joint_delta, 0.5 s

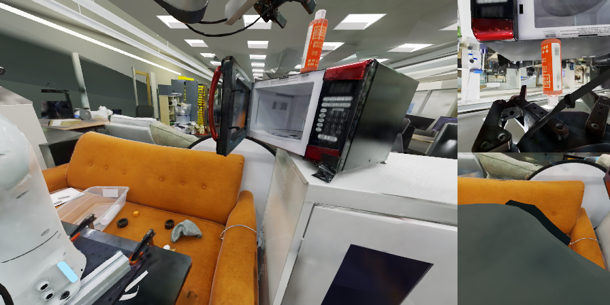R joints -22 -25 -29 -121 -38 166 27, 381 -502 1031, 57 -75 -34, 80 61 0, 86. Camera -132 -439 811, 93 17 -34, 21 -97 8

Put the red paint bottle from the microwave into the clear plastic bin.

R603628395594626543411500
